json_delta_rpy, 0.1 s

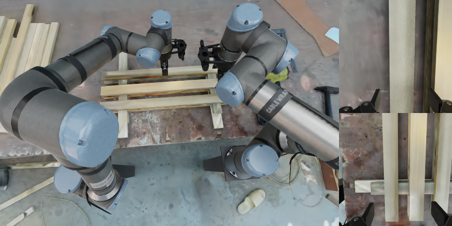R 344 -239 237, 0 0 -100, 100 0 0, 88. L 491 -27 103, 0 0 -100, -100 0 0, 76. Camera -3 -24 895, 30 -1 -95, -8 -100 -1

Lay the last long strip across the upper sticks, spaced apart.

{"right": {"grip": 0.99}, "left": {"position": {"x": 0.0, "y": 15.9, "z": 12.8}, "grip": 1.00}}
